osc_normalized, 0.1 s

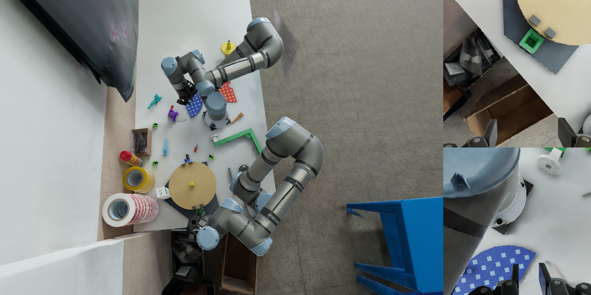R 127 -384 191, -13 19 -97, 85 53 -1, 25. L 297 299 272, 0 -1 -100, -87 -50 1, 66. Camera 219 244 1429, -11 -24 -96, -91 42 0

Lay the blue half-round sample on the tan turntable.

[-0.016, -0.024, -0.007, -0.003, 0.002, -0.016, 0.43, 0.000, 0.000, 0.000, 0.000, 0.000, 0.000, -0.51]
